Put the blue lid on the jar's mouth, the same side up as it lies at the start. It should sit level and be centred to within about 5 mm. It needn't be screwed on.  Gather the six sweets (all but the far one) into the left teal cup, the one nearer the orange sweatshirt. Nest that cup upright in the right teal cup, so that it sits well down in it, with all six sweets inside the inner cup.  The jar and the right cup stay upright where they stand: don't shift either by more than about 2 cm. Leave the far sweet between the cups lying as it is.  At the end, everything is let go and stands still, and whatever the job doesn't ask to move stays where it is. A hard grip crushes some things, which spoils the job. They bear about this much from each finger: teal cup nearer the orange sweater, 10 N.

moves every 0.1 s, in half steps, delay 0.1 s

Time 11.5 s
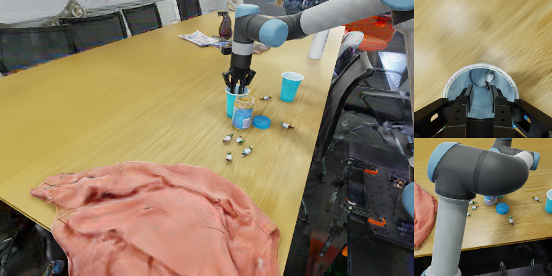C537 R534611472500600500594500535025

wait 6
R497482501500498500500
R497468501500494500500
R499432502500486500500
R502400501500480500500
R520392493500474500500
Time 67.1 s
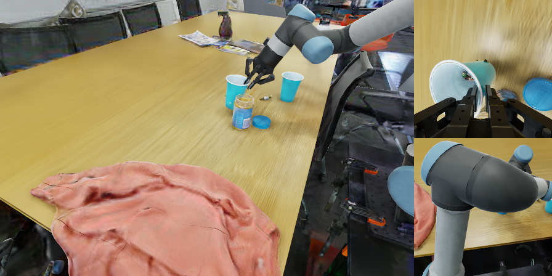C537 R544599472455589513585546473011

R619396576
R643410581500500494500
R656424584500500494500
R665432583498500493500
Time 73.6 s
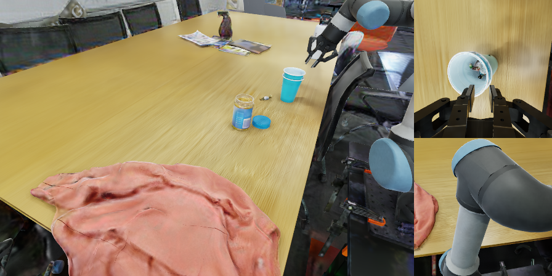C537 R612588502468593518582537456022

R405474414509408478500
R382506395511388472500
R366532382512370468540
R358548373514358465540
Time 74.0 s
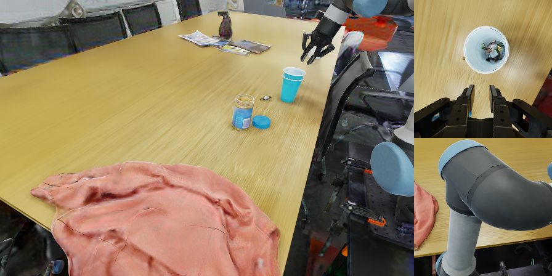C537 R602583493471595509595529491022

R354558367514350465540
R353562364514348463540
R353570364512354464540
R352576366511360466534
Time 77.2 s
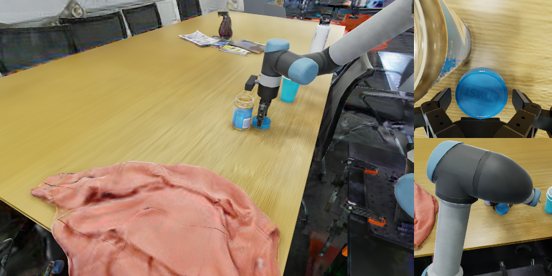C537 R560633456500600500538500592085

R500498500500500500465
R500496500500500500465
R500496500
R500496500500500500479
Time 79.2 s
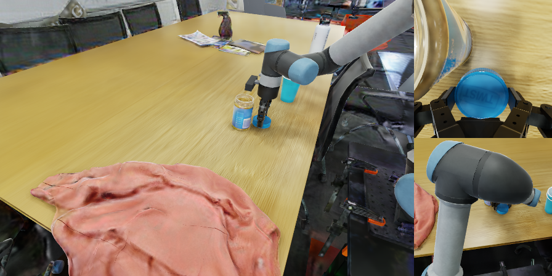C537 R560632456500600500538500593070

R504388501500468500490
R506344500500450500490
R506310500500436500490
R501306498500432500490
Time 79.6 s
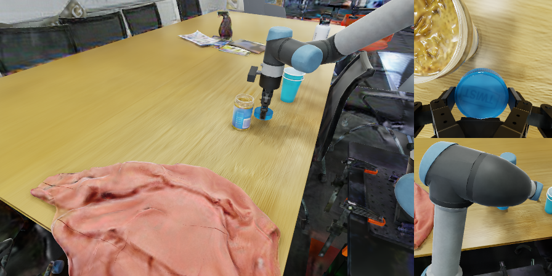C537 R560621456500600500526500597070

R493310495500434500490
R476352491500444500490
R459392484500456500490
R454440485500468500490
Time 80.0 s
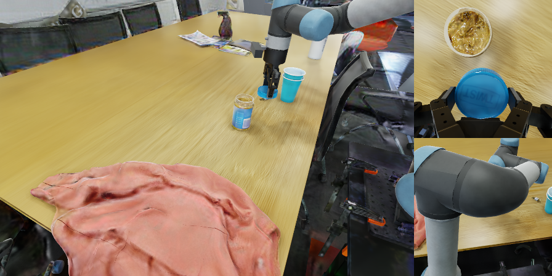C537 R559599456500600500499500600070

R456478485500476500490
R468496490500486500490
R479504492500492500490
R489506496
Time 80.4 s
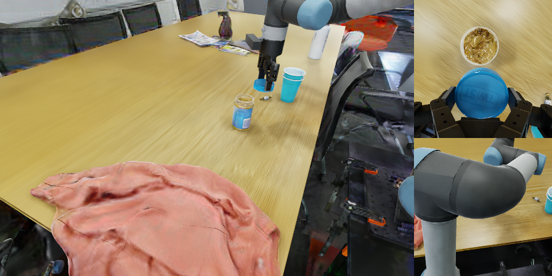C537 R555593454500600500488500599070

R494506498
R496506500
R496506500
R497506501
R498504499
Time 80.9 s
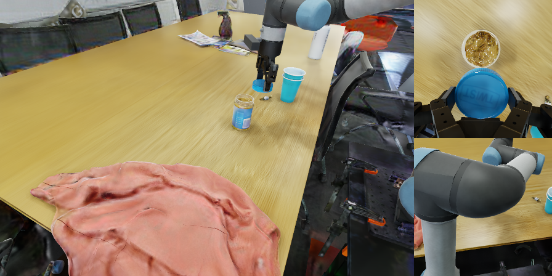C537 R554594454500600500487500599070

hold
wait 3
R486500497
R470502495
R438506489
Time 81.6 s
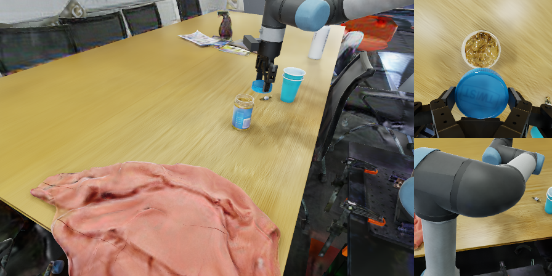C537 R553594454500600500487500599070

R410510483
R412524483
R423540483
R447544488
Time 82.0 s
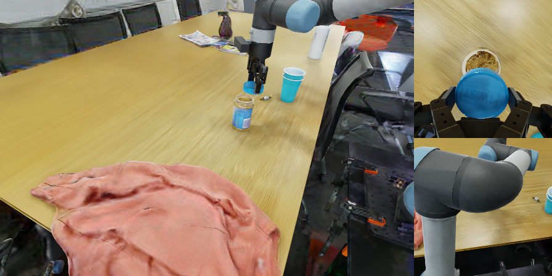C537 R546595452500600500487500599070

R469544492
R482540495
R492536499
R496532499
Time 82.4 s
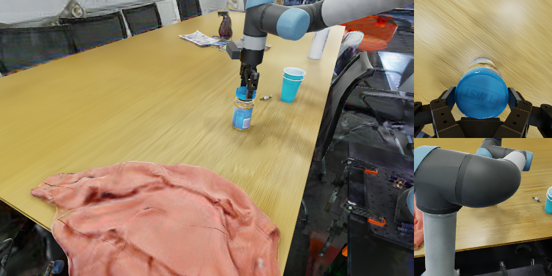C537 R539600451500600500487500599070

R501530498
R501524498
R503518497
R503512497
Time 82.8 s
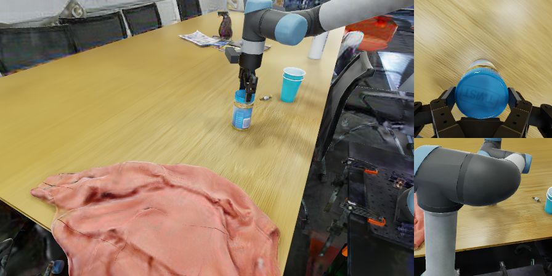C537 R539604451500600500487500599070

R503508497
R501506496
R501504496
R501504498
hold
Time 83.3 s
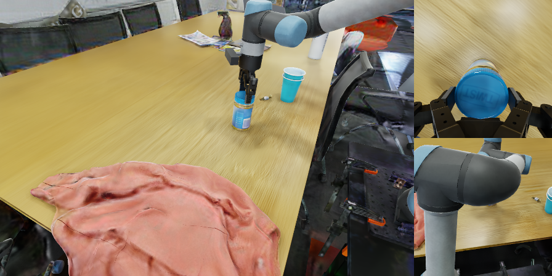C537 R539605451500600500487500599070

hold
hold
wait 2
R500498500500500500515
R500496500500500500515
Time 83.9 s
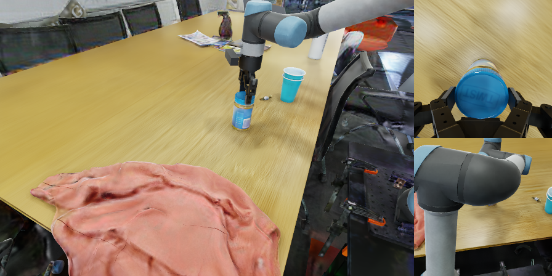C537 R539605451500600500487500599070

R500494500500500500515
R500492500500500500515
R500484500500500500509
R500474500
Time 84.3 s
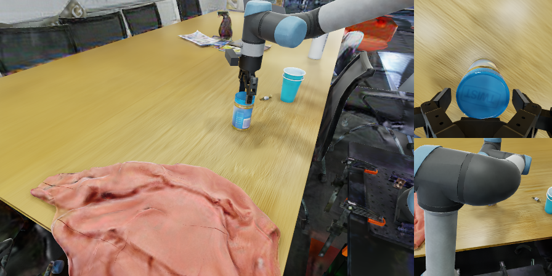C537 R539605451500600500487500599085

R499462502
R499452502
R505428504
R509408505
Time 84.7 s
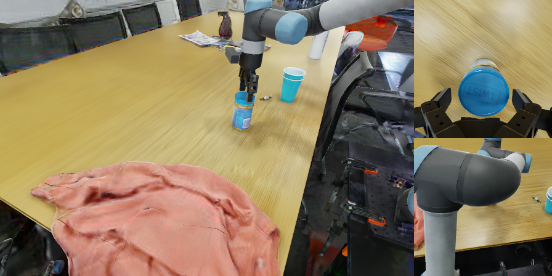C537 R539602450500600499487501599085

R523394507
R535386509
R539400509
R537416510
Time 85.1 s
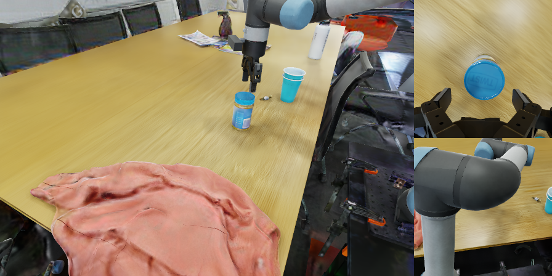C537 R541592451500600499487501599085

R527440508
R519458507
R510472506
R507480505
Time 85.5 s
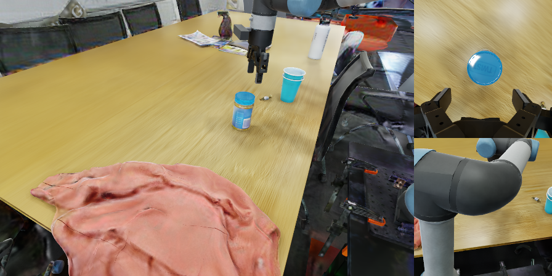C537 R544585451500600499487501599085

R504484506
R504486506
R502488505
R502492505
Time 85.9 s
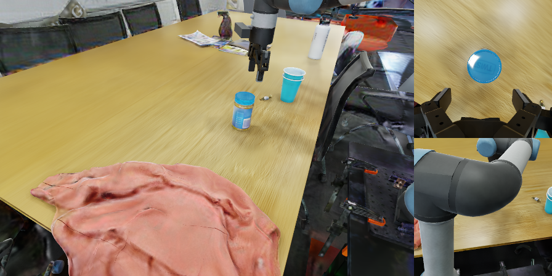C537 R545584451500600500487501599085

R501494503
hold
hold
hold
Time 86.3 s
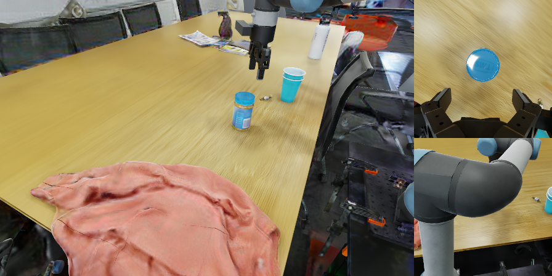C537 R545583452500600500487500599085

hold
hold
hold
hold
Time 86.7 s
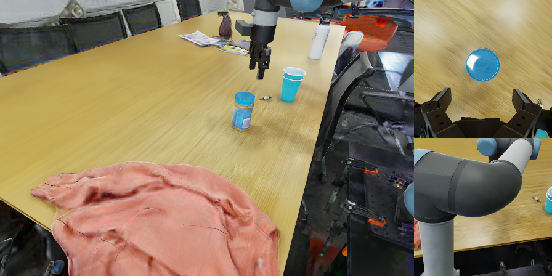C537 R545583452500600500487500599085

hold
hold
hold
hold
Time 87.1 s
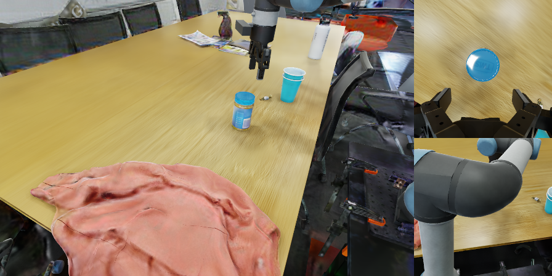C537 R545583452500600500487500599085

hold
hold
hold
hold
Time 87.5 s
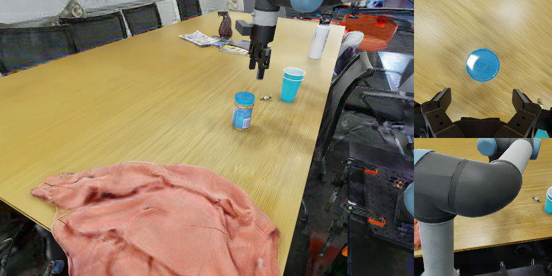C537 R545583452500600500487500599085

done
